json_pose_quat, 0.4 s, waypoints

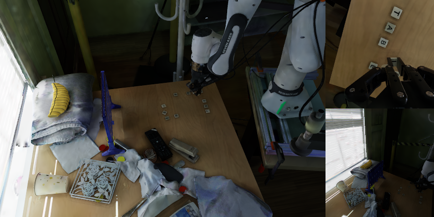R 364 -62 46, -3 1 -100, 81 58 -2, 17. Camera 483 876 1020, 4 -65 -76, -100 -6 0
{"arm": {"position": [0.364, -0.062, 0.046], "rotation": [0.016, -0.457, -0.890, 0.002], "gripper": 0.017}}

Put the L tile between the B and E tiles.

{"arm": {"position": [0.334, -0.077, 0.029], "rotation": [0.001, -0.627, -0.779, 0.002], "gripper": 0.000}}
